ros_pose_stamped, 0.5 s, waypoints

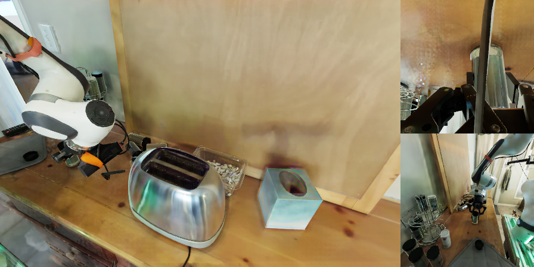R 355 64 50, 2 72 -69, -100 1 -2, 42. Camera 84 -565 526, 75 35 -57, 45 -89 5
pose: {position: {x: 0.3553, y: 0.0640, z: 0.0503}, orientation: {x: -0.650, y: 0.651, z: 0.269, w: 0.284}}
gripper: {position: 0.0420}

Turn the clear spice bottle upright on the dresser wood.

pose: {position: {x: 0.3584, y: 0.0650, z: 0.0483}, orientation: {x: -0.655, y: 0.647, z: 0.277, w: 0.276}}
gripper: {position: 0.0022}
